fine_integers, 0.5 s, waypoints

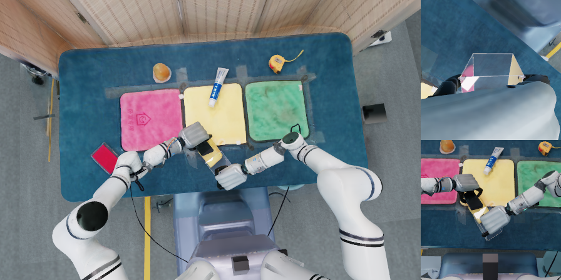R 275 -15 65, 0 0 -100, -56 83 0, 81, tips -13 79 141, -19 146 151, -26 80 94, -40 82 78, -56 83 70. L 413 82 62, -37 -19 -91, 48 -88 -1, 53, tips 14 89 132, 31 133 147, 28 78 83, 42 83 73, 66 78 80. Camera 330 49 884, 11 -1 -99, -10 -99 0
27487,-1541,6532,-9156,30030,-44,8118,-1261,7933,14096,-1928,14618,15058,-2612,8023,9365,-3965,8211,7828,-5597,8259,6996,41285,8176,6196,28830,7465,-6385,5346,1415,8858,13154,3134,13304,14700,2768,7841,8323,4209,8279,7281,6587,7825,7952

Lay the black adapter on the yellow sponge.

27510,-1459,6576,-9140,30025,-24,6026,-1261,7889,14127,-1932,14595,15060,-2612,8023,9365,-3966,8211,7831,-5597,8259,6996,41857,7280,6505,28703,7459,-6391,3247,1439,8763,13247,3134,13301,14699,2768,7841,8323,4209,8279,7281,6587,7825,7951
